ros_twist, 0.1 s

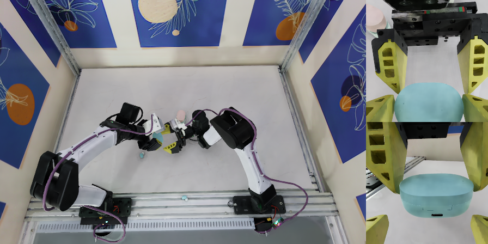R 260 82 76, -34 94 -2, 94 34 -4, 76. L 260 101 111, 21 -62 -75, -95 -32 1, 59. Camera -179 -9 961, 52 0 -86, -2 -100 -1

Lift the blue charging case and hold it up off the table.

right_twist: {linear: {x: -0.011, y: 0.025, z: -0.007}, angular: {x: -0.04, y: 0.01, z: 0.00}}
right_gripper: {position: 0.077}
left_twist: {linear: {x: -0.001, y: -0.004, z: 0.003}, angular: {x: -0.02, y: 0.00, z: -0.03}}
left_gripper: {position: 0.053}
